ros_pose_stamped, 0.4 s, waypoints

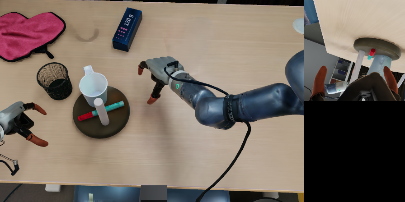R 436 28 93, -23 57 -79, 95 31 -6, 93, tips -9 77 137, -13 157 142, -21 86 87, -36 86 75, -51 88 65. L 290 298 108, 12 -86 -50, 90 31 -31, 101, tips 34 66 134, 46 154 136, 40 78 83, 51 81 67, 66 79 55. Camera 2 -4 862, 45 2 -89, 4 -100 0
right_pose: {position: {x: 0.4364, y: 0.0278, z: 0.0933}, orientation: {x: -0.562, y: -0.759, z: -0.170, w: 0.280}}
right_gripper: {position: 0.0933}
right_thumb: {thumb_x: -0.0090, thumb_y: 0.0771, thumb_z: 0.1373}
right_index: {index_x: -0.0126, index_y: 0.1565, index_z: 0.1425}
right_middle: {middle_x: -0.0214, middle_y: 0.0861, middle_z: 0.0875}
right_ring: {ring_x: -0.0358, ring_y: 0.0863, ring_z: 0.0749}
right_little: {little_x: -0.0509, little_y: 0.0875, little_z: 0.0647}
left_pose: {position: {x: 0.2902, y: 0.2981, z: 0.1082}, orientation: {x: 0.441, y: 0.747, z: -0.389, w: 0.311}}
left_gripper: {position: 0.1010}
left_thumb: {thumb_x: 0.0339, thumb_y: 0.0655, thumb_z: 0.1345}
left_index: {index_x: 0.0456, index_y: 0.1539, index_z: 0.1358}
left_middle: {middle_x: 0.0395, middle_y: 0.0782, middle_z: 0.0834}
left_ring: {ring_x: 0.0509, ring_y: 0.0806, ring_z: 0.0667}
left_little: {little_x: 0.0655, little_y: 0.0787, little_z: 0.0546}

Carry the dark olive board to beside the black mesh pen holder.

finished: true
